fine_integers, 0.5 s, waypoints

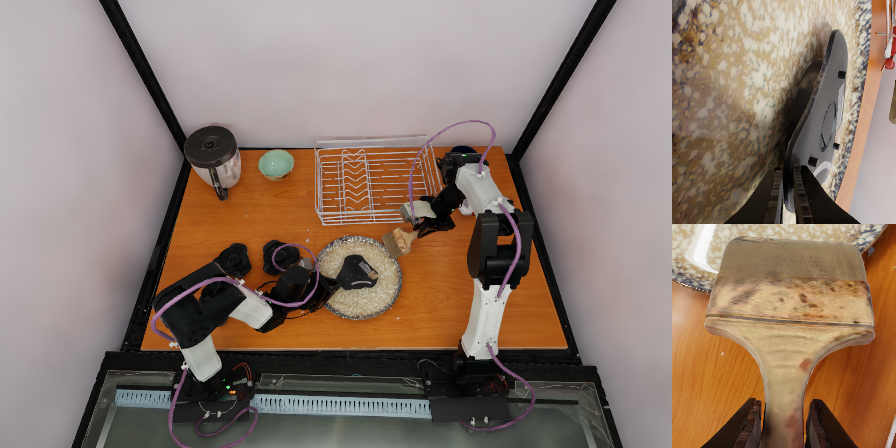R 367 -232 104, -14 41 -90, 96 26 -3, 18. L 247 -1 27, 46 -73 -51, 27 -43 86, 5. Camera -155 -12 967, 54 1 -84, -1 -100 -2
36725,-23182,10444,-16754,-21778,-3452,1829,24717,-61,2727,20384,5869,3345,456

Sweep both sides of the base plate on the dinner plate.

36711,-23182,10446,-16754,-21774,-3446,0,24701,59,2589,20390,5965,3387,198
